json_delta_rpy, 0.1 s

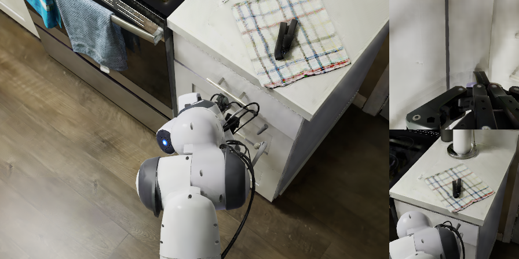R 742 -170 -253, 57 -56 -60, -43 43 -80, 2. Camera -57 0 1296, 43 -4 -90, -9 -100 0

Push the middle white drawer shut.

{"arm": {"grip": 0.02}}
